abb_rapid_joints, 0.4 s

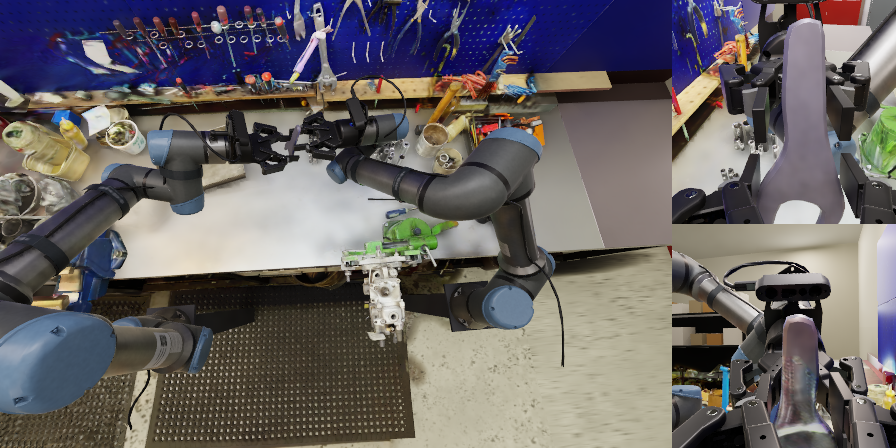R joints -47 -136 -81 60 147 19, 462 32 385, -21 96 21, 98 21 0, 42. L joints -104 -98 -115 -12 34 40, 460 42 348, 17 -90 -40, -98 -19 0, 55. Camera 68 -29 995, 26 -4 -96, -8 -100 2
T_ROB_R: MoveAbsJ [-47.3,-135.9,-81.0,59.8,147.4,18.7], vmax, fine, tool0;
T_ROB_R: g_MoveTo 41.8;
T_ROB_L: MoveAbsJ [-103.9,-98.0,-115.3,-12.0,33.5,39.7], vmax, fine, tool0;
T_ROB_L: g_MoveTo 55.2;

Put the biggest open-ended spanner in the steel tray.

T_ROB_R: MoveAbsJ [-47.3,-135.8,-81.0,59.8,147.4,18.7], vmax, fine, tool0;
T_ROB_R: g_MoveTo 60.3;
T_ROB_L: MoveAbsJ [-104.0,-98.0,-115.3,-12.2,33.6,39.7], vmax, fine, tool0;
T_ROB_L: g_MoveTo 14.8;
